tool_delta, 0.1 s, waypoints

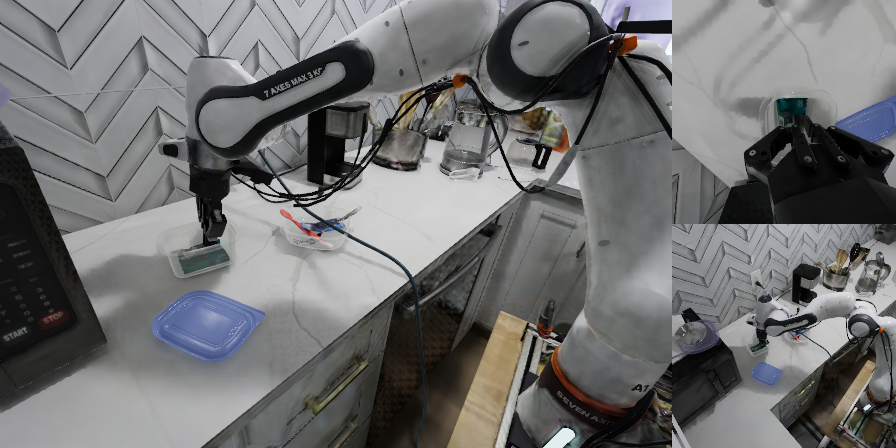R -239 393 554, -12 99 -9, 54 -1 -84, 17. Camera 446, 3 52 86, 100 -5 0

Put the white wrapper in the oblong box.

R504496507502502502483
